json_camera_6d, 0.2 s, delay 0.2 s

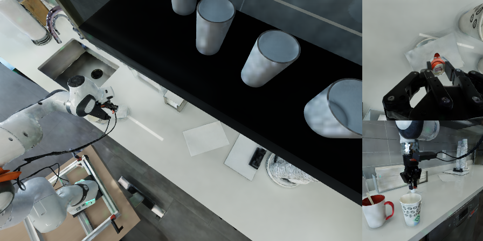R -444 -73 930, 2 29 96, -94 -32 12, 31. Camera 982, 0 -30 -95
{"arm": {"position": [-0.444, -0.073, 0.930], "rotation": [-0.343, 0.901, -0.264, -0.939, -0.323, 0.118], "gripper": 0.031}}

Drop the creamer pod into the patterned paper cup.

{"arm": {"position": [-0.496, -0.072, 0.876], "rotation": [-0.339, 0.898, -0.280, -0.941, -0.325, 0.096], "gripper": 0.000}}
